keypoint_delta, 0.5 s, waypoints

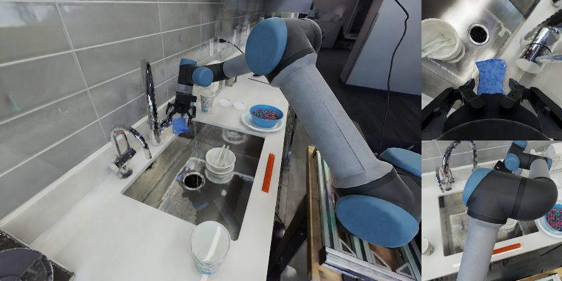R -135 507 803, -16 95 -27, -94 -23 -25, 85. Camera 698, 3 60 80, 100 -4 0

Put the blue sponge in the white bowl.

R499512499506500499497498495
